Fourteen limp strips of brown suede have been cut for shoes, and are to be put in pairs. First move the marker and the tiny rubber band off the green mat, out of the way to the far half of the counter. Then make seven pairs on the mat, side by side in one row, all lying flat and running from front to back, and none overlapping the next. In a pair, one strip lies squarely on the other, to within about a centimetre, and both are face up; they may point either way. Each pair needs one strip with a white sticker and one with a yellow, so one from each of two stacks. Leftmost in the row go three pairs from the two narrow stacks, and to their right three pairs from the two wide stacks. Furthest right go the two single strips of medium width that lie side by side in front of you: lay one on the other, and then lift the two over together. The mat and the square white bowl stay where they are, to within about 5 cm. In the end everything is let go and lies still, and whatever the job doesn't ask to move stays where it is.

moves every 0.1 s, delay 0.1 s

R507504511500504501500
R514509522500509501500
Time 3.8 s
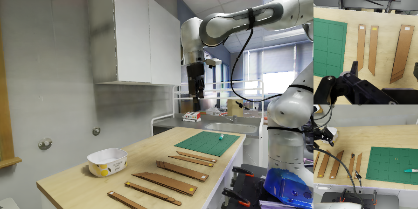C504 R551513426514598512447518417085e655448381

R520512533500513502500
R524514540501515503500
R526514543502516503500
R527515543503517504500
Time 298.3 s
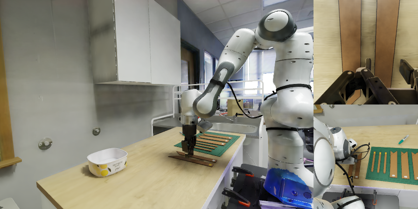C504 R542586447499600501442500419047e620442410

R500512500
R500512500
R500511500
R500509499
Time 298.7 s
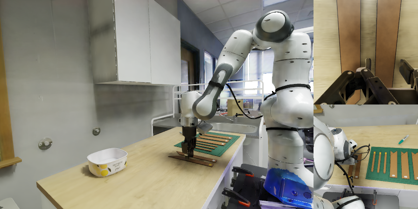C504 R542589447499600501441500419047e618442411

R500507499
R500505499
R500504500
R500504500
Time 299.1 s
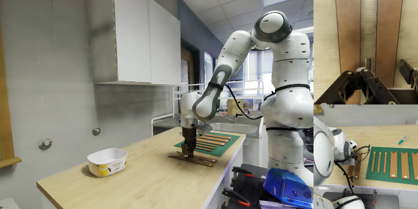C504 R542590447499600501441500419047e617443411

R500504500
R500503501
R499501502
R498500503
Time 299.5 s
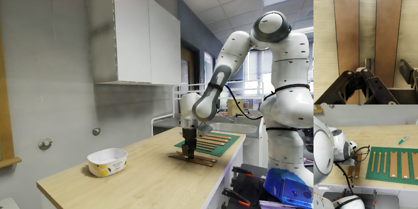C504 R543591446500600500441500419047e616443411

R498499503
R498499502
hold
hold
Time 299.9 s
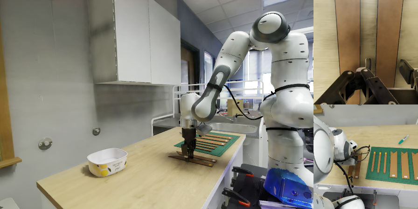C504 R542591447500600500441500419047e615443411

hold
hold
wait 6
R501500499500500500460
R501500499500500500460
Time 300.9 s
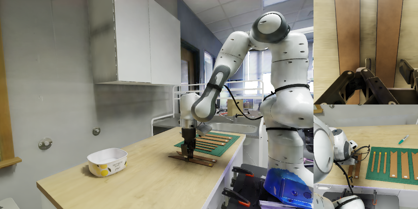C504 R542591447500600501441500419046e615443411

R501500499500500500460
R501500499500500500465
R502500499500500499466
R501500499500500500466
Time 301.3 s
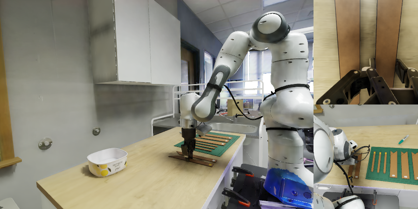C504 R542591447500600501441500419033e615443411

R501500499500500500466
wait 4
R501487499
R501474499
R501452499
R499433501
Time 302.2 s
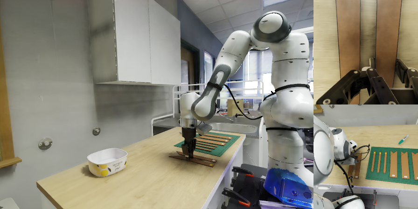C504 R543589446502600500442501419033e618443411

R504429500
R511433499502502502490
R512454501502502502490
R510472503503502502490
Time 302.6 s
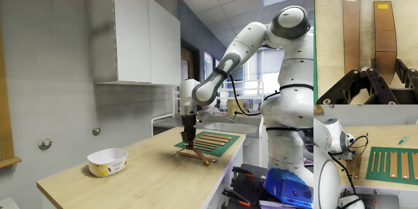C504 R543572445502600498443500418033e632441408

R507487504503502501490
R506496504503502500490
R505499505503502500490
R504498505
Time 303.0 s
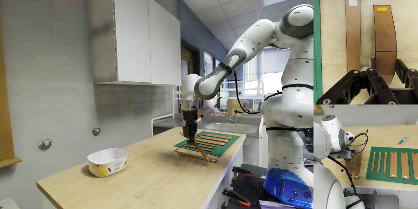C504 R544567444501600499442499418033e639442407

R503498505
R501497503
R500498501
hold
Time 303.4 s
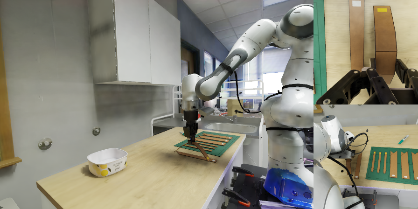C504 R545567446501600501441501419033e639442406

hold
hold
hold
hold
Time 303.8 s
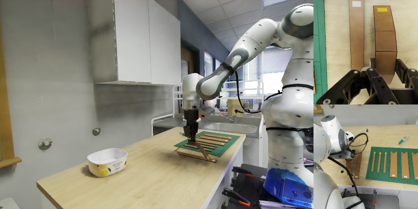C504 R545567446501600501441501419033e640442406

hold
hold
hold
R505497514
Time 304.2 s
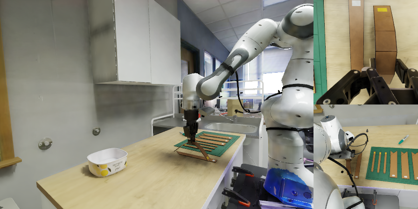C504 R545567446500600501441501419033e640442406

R511494528
R514493535
R514502536
R513511533499500500490
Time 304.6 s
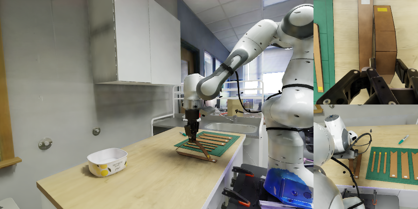C504 R548567452500600502440502420033e640442406

R507527522
R503538514
R501544507
R500536504499498498490
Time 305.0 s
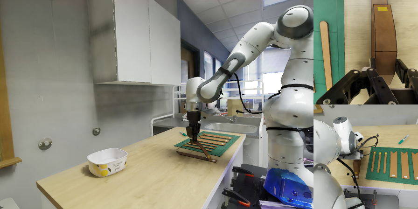C504 R551572457499600502438501421033e638442408

R499531503498498498490
R498526503
R497523502
R497518501
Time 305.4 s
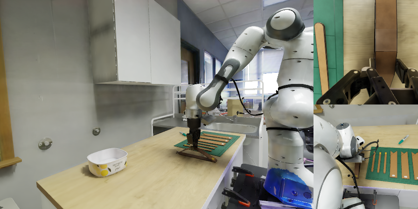C504 R551580458500600502439502421033e630441410

R497516501
R497515500
R497515500
R497515500
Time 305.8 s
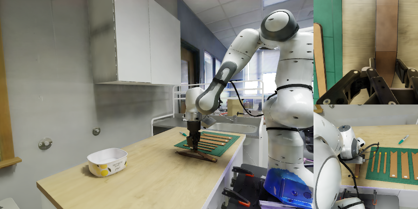C504 R551584458500600502439502421033e626442411

R497515500
R497515500
R497512500
R497509500
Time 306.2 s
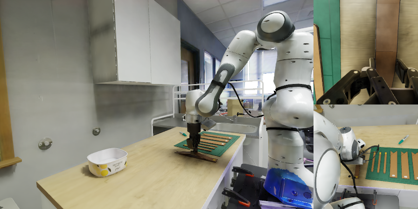C504 R551587458500600502439502421033e623442412

R497506500
R497504500
R497503501
R498502502
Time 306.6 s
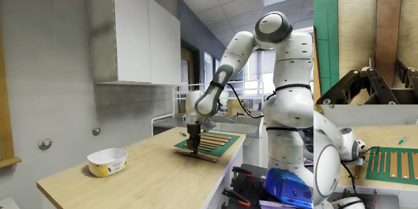C504 R551588458500600501440501420033e621442413

R498501502
R498500502
R498499502
hold
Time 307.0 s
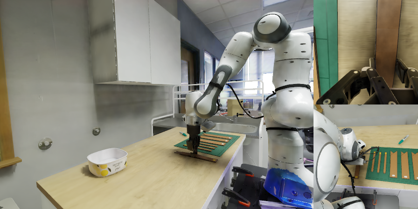C504 R551589458500600500440500420033e620442413

hold
hold
hold
hold
R501500499500500500521
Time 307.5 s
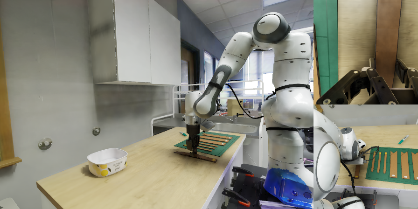C504 R550589459500600500440501420033e620442413

R501500499500500500521
R501500499500500500521
R501500499500500500515
R501500499500500500506
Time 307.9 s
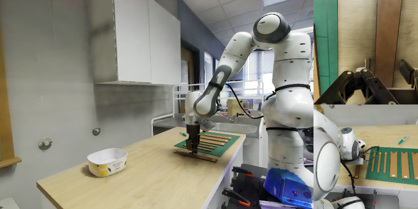C504 R550589459500600500440501420051e620442413

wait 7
R501503499
R501506499
R501506499
R500506500
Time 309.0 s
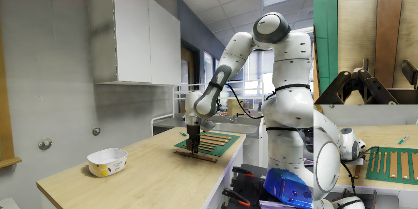C504 R551589458501600500440501420054e620442413

R499506501
R498505501
R497504501
R497503501
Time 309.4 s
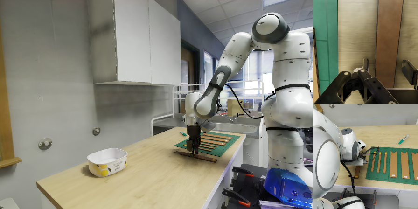C504 R552590458501600500440501420054e619443413

R497503501
R497503501
R498502500
hold
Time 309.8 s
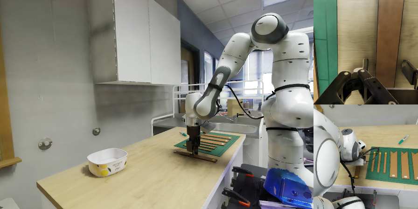C504 R551591458500600500440501420054e618443414

hold
hold
hold
hold
R500499500500500500460
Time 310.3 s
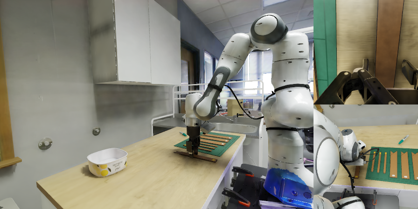C504 R551591458500600501440501420054e618443414

R500499500500500500460
R500499500500500500460
R501498500500500500460
R503496500500500499466
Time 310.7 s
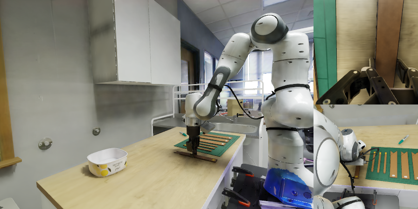C504 R550591459500600501440500420034e618443414

R503496500500500499466
R503496500500500499466
R503496500
R503496500
R503496500
R503496500
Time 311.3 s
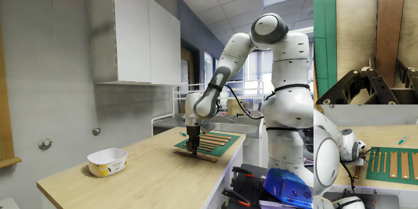C504 R550591459500600501440501420034e619443413

R503484500
R502472501
R501460501
R500452502
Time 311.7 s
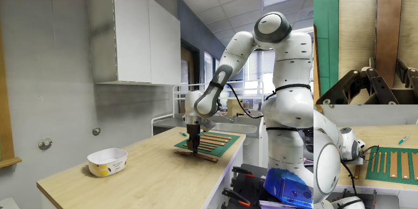C504 R551587458502600500441501419034e623442413

R502449504
R504450506
R512457513
R518463519
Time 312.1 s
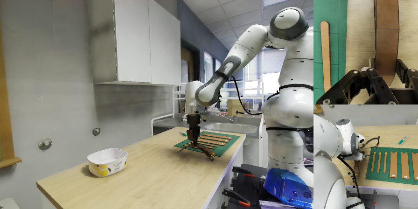C504 R552573459501600500441501419034e635442409

R521473522
R519481521
R516487518
R512491515
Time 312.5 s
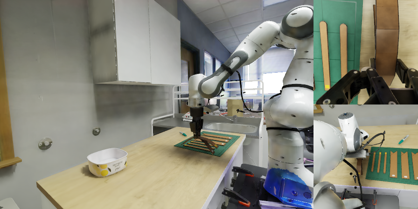C504 R558565464501600501439501421034e644442406

R509493512
R507494511
R506495511
R506495511
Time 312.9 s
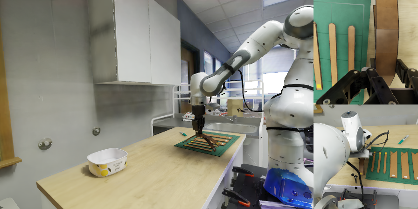C504 R561563466501600501439501421034e647443405

R506495511
R505495510
R503496509
R501497507
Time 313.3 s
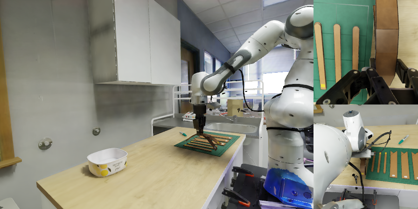C504 R563562468501600501439501421034e648443405

R500498506
R500498505
R500499505
R500499505
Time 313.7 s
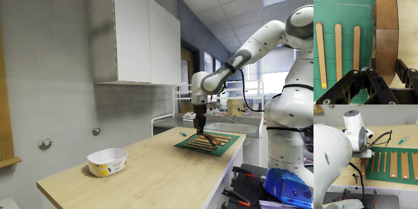C504 R563562469501600501439501421034e649443405

R500500504
R499500502
hold
hold
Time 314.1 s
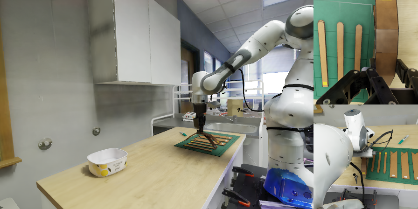C504 R563561470500600501440501420034e649443405

R499502500
R499502500
R499502500
hold
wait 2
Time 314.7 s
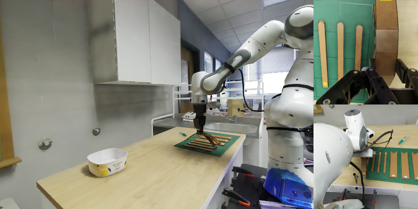C504 R564562470501600501440501420034e648443405

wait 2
R498501499e500500500
R497503499e498500501
R497504499e497499502
R497504499e497500502
R496503499
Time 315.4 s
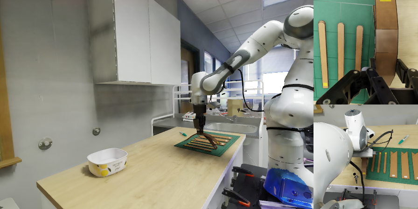C504 R564562470502600501440501420034e647443405

R496502499
R496501499
R496501499
R497501498
